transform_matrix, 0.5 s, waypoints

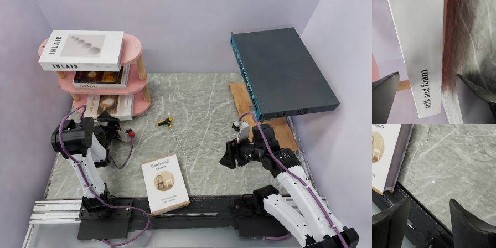R 157 -169 162, 41 63 -66, 54 -75 -38, 53. L 404 357 53, 95 -12 -28, -28 1 -96, 78. Camera -179 8 966, 52 -2 -85, -2 -100 2
right matrix: 0.734 0.543 0.408 0.157 0.207 -0.751 0.627 -0.169 0.647 -0.376 -0.663 0.162; gripper: 0.053
left matrix: -0.115 -0.284 0.952 0.404 -0.993 0.012 -0.117 0.357 0.021 -0.959 -0.283 0.053; gripper: 0.078

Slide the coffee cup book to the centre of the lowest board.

right matrix: 0.734 0.543 0.408 0.157 0.207 -0.751 0.627 -0.168 0.647 -0.376 -0.663 0.163; gripper: 0.052
left matrix: -0.133 -0.283 0.950 0.386 -0.991 0.015 -0.135 0.358 0.024 -0.959 -0.282 0.058; gripper: 0.079
